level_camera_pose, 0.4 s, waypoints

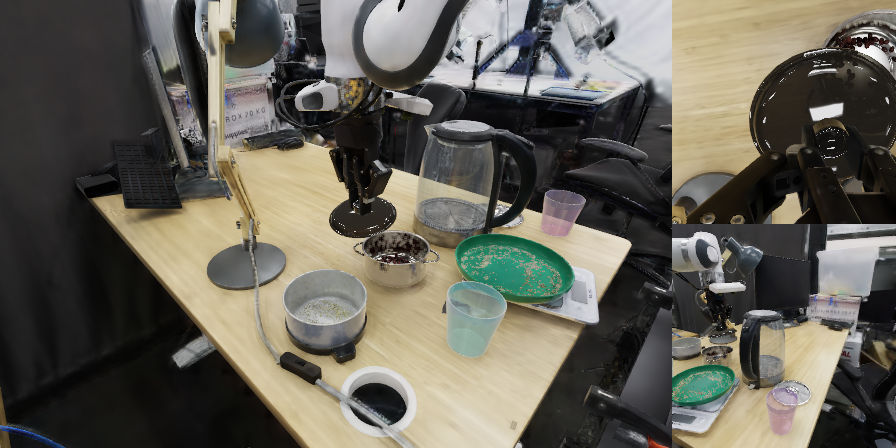R 37 274 563, 5 100 7, 57 3 -82, 27. Camera 406, -1 49 87, 100 2 0
R509568391505600507557503418027

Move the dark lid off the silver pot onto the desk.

R495571409494600497549501413000
